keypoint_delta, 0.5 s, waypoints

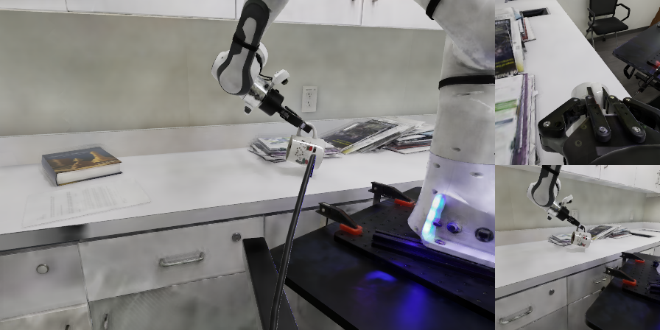R 189 179 1000, 83 56 -2, -3 2 -100, 17. Camera 334, 0 29 96, 100 0 0

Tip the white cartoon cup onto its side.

R448547477525439519533437553
